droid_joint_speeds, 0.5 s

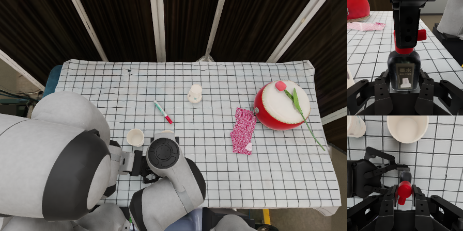R joints 12 -18 44 -163 24 147 -18, 224 31 121, 0 0 -100, 14 -99 0, 24. L joints -25 19 19 -166 -98 109 139, 223 40 38, -1 -90 -43, -100 2 0, 46. Camera 158 8 853, 35 2 -94, 9 -100 1

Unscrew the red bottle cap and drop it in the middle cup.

[0.13, -0.12, -0.14, 0.01, 0.00, -0.13, -0.45, 1.00, 0.00, 0.00, 0.00, 0.00, 0.00, 0.00, 0.00, 0.93]
